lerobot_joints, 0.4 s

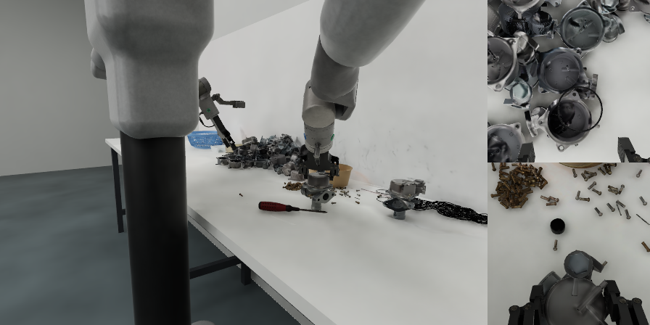R joints 28 63 -73 -115 57 20 -14, 368 -106 87, 52 50 -69, 70 -72 1, 54. L joints 18 64 -2 -103 -64 50 2, 396 419 94, 49 -7 -87, -16 -99 0, 72. Camera -156 -636 259, 49 85 -19, 86 -50 0
{"right_j1.pos": 28.0, "right_j2.pos": 63.1, "right_j3.pos": -73.5, "right_j4.pos": -114.8, "right_j5.pos": 57.3, "right_j6.pos": 20.1, "right_j7.pos": -13.6, "right_grip.pos": 74, "left_j1.pos": 17.6, "left_j2.pos": 64.0, "left_j3.pos": -1.9, "left_j4.pos": -103.2, "left_j5.pos": -64.3, "left_j6.pos": 50.2, "left_j7.pos": 2.4, "left_grip.pos": 100}

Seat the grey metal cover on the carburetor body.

{"right_j1.pos": 28.0, "right_j2.pos": 62.7, "right_j3.pos": -73.6, "right_j4.pos": -114.2, "right_j5.pos": 57.1, "right_j6.pos": 19.9, "right_j7.pos": -13.3, "right_grip.pos": 50, "left_j1.pos": 17.6, "left_j2.pos": 64.0, "left_j3.pos": -1.9, "left_j4.pos": -103.2, "left_j5.pos": -64.3, "left_j6.pos": 50.2, "left_j7.pos": 2.4, "left_grip.pos": 100}
